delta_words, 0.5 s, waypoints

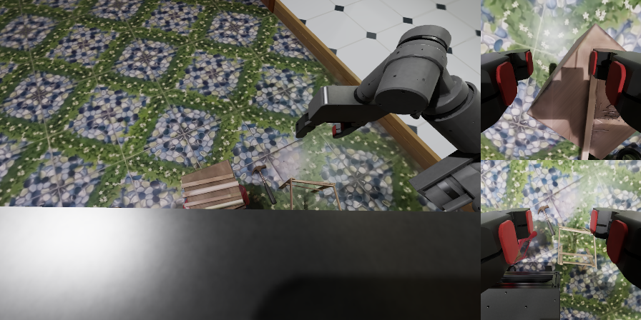R 268 659 421, 1 96 28, 100 0 -1, 106. L -793 1048 146, -10 99 11, 73 0 68, 106. Base. Camera 960, 0 90 43, 100 -1 0

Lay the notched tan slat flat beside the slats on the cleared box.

R right 0 tipaway 0 close 1 L right 12 up 10 near 10 tipaway 0 close 1 B500500500
